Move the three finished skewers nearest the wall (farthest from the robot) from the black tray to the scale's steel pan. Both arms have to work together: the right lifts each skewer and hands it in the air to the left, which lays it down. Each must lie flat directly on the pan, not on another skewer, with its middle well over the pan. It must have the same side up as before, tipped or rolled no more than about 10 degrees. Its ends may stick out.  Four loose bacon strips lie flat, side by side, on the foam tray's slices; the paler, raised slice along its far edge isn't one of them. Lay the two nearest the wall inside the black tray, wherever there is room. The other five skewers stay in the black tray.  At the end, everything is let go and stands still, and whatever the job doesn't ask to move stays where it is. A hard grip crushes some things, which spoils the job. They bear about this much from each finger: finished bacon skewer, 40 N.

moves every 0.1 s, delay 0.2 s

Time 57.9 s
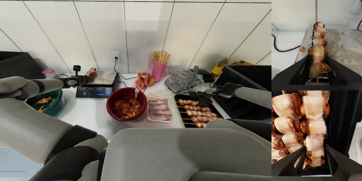C545 R624632342489599501513500599056e623543260 L388605392498550586600500502044e413539277

R501500498
hold
hold
L500501500
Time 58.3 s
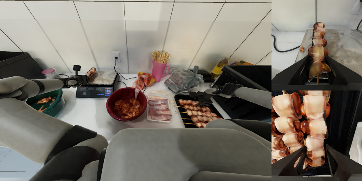C545 R624633342489599501513500599056e623543260 L388605392499550587600500502044e413539277

L500503500
L500505499
L500505499
L500505499
L500506499
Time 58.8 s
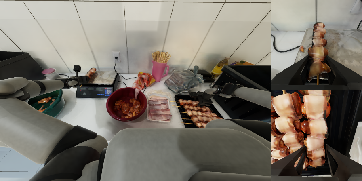C545 R624633342489599501513501599056e623543260 L388606392499549587600500502044e414540278

L500506498
L500506497
L500500500500500500500
hold
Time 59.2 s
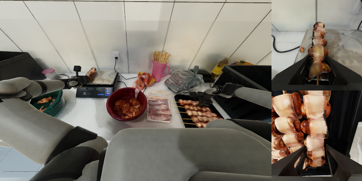C545 R624633342489599501513501599056e623543260 L388606393499549587600500501044e414540278

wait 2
R500499500500500500494 L500500499500500500522
R500499500500500500494 L500500499500500500522
R500499501501500500488 L500501499499500500514
R500498502501500500488
R499498501501500500488
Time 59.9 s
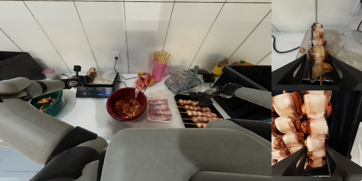C545 R624633341489599500513501599048e623543260 L388606393499548588600500501063e414540278

R500498501501500500488
R500498501500500500488
R499498501500500500494
R499498501500500500494
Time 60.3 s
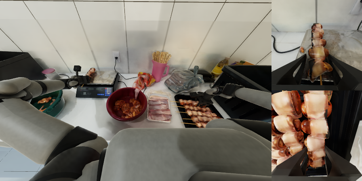C545 R625633341489599501513501599039e623544259 L388606393499548588600500501064e414540278

R499491501500500500494 L500488496
R499484501500500500504 L500476491
R495472505 L507461487501502500500
R491465507 L512452485502504500500
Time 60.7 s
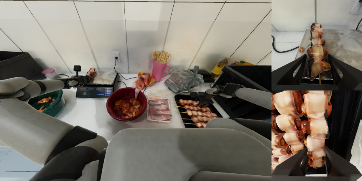C545 R625632341490600499513502599039e623545258 L389604392500549587600500500064e413539276

R482463508 L535462487503512500500
R471469506500499500500 L552474489503517499500
R456479506499497501500 L564488487501520498500
R450482510500497500500 L564492487501521499500
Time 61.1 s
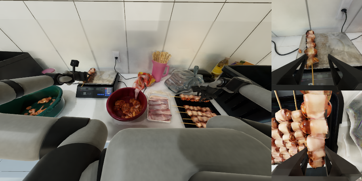C545 R621619343490600501514500599039e623552253 L398592385510549586599502488064e408536264

R448480514502496499500 L565491489502521499526
R449480514502497498500 L564489490503520498526
R451481514501497497500e482441538 L565492488502521499514
R450484512500496497500 L565497486501521500500
